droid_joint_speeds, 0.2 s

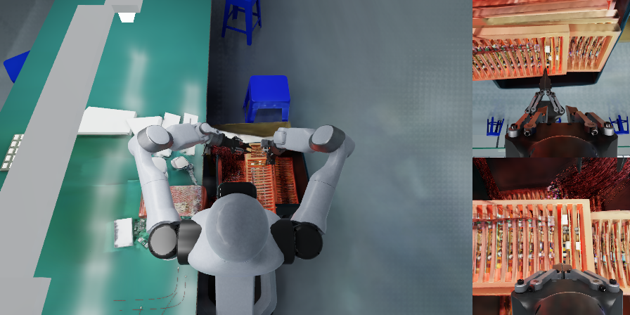R joints -139 -66 58 78 65 -12 -36, 506 -181 -87, 1 17 -98, 100 -1 1, 2. L joints 145 71 -67 -70 89 21 -39, 531 -85 40, -1 -84 -54, 100 0 -1, 29. Camera -143 10 1265, 46 -1 -89, -1 -100 1

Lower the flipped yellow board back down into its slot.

[0.00, 0.00, 0.00, -0.01, 0.00, 0.01, -0.01, 1.00, 0.01, -0.01, -0.02, 0.01, 0.02, -0.01, -0.01, 0.67]
